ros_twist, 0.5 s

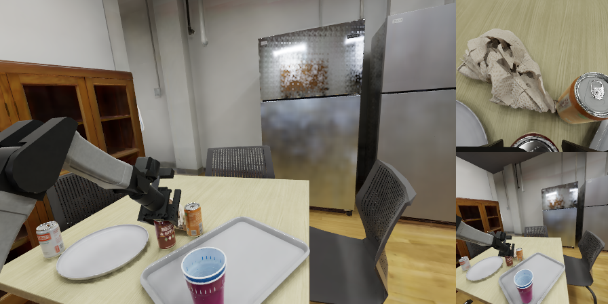R 557 31 74, 71 4 -70, 6 -100 0, 74. Camera -31 -349 452, 94 24 -23, 23 -97 -8

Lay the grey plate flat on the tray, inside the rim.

twist: {linear: {x: -0.036, y: 0.000, z: 0.167}, angular: {x: 0.00, y: 0.02, z: 0.00}}
gripper: {position: 0.072}
